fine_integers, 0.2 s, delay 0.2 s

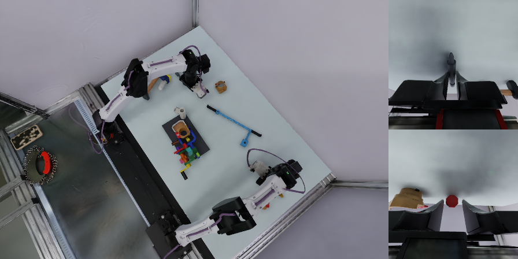R 504 -430 25, 5 -25 -97, 98 18 0, 51. L 486 280 16, 0 1 -100, -99 -12 0, 18. Camera 217 -169 955, 15 21 -97, 81 -59 0
50357,-42991,2539,18786,22555,-2366,5079,48613,28023,1573,-23498,20797,89,1755

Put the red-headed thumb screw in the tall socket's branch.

50143,-43307,1757,18833,22471,-2485,5196,48613,28024,1571,-23498,20797,90,532
